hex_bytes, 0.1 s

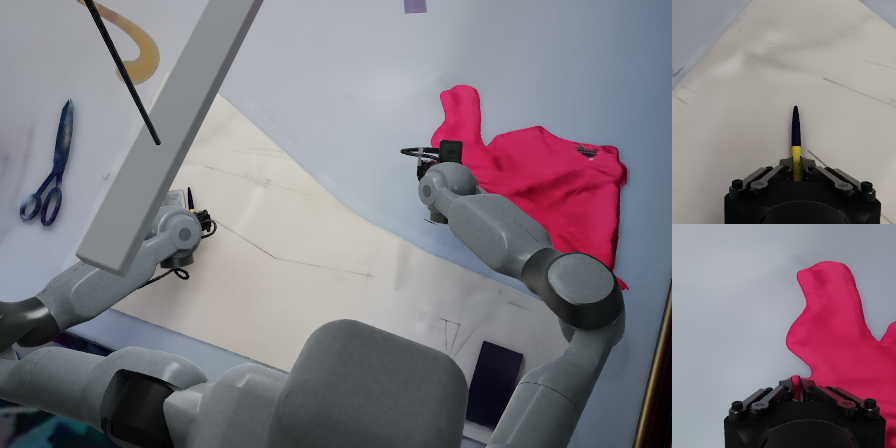R 212 1526 683, 3 84 54, 100 0 -5, 10. L -298 1526 563, -8 88 46, 99 0 17, 10. Camera 1542, 0 94 34, 100 0 0

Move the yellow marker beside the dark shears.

81379678384583E791FFF85C7F4771800800800FFF
